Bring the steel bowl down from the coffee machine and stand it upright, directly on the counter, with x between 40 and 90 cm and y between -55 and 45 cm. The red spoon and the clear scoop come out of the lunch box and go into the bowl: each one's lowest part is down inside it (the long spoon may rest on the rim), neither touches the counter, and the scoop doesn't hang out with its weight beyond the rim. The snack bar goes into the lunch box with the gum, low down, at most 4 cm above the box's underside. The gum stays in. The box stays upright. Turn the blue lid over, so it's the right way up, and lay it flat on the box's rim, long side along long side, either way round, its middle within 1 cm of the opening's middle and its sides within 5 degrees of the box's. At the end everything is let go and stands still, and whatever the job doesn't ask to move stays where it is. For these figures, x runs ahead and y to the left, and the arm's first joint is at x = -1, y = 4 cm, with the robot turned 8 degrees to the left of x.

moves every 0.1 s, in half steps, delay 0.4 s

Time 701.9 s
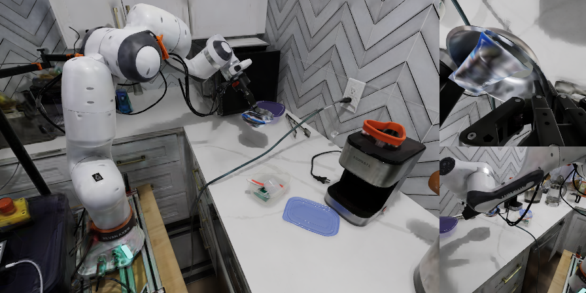C535 R541608465553577465509537593009e440528391

R505570504507498492491
R505558504506498495491
R504548507506498495491
R504534507506498495491
R505524509508498494491
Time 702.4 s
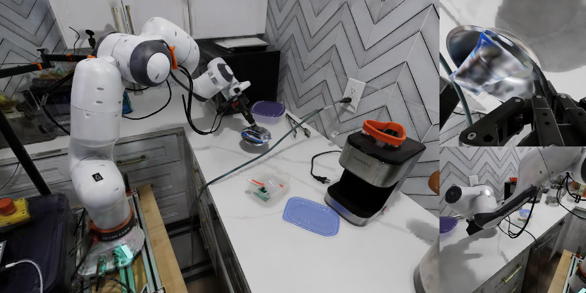C535 R541629464553577464509537593009e445532395

R504514507508498494491
R504510507509500495491
R502510508509500495491
R502510508509500495491
R502510508509500495491
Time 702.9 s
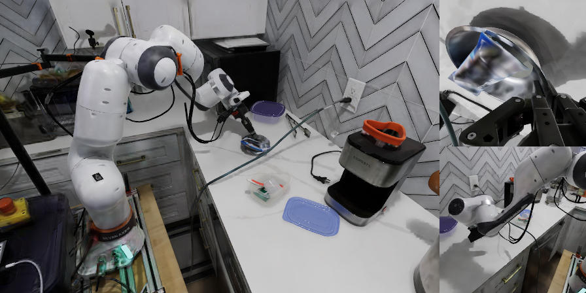C535 R541638464554576464509537592009e448535397

R502510508509500495491
R501510506510500497491
R501510506508500498491
R501508506508500498491
R498506505506500499491
R497504504
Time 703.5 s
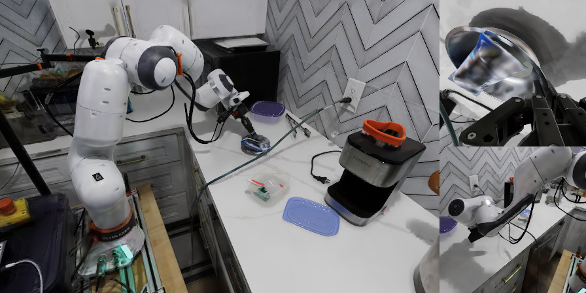C535 R541638464554576464509537592009e448535397

R496502502
hold
hold
R497498499
R497498499
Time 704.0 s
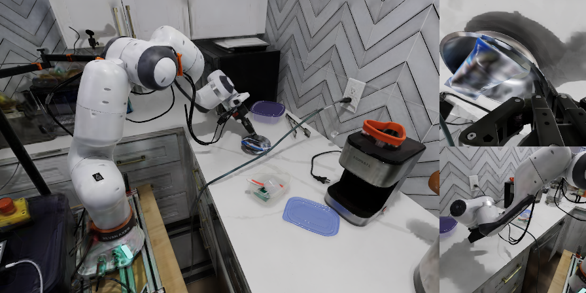C535 R542640465555576466510534594010e448535397

hold
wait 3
R499498498500500500521
R499498498500500500521
R499498498498500501521
R501492497497500499512
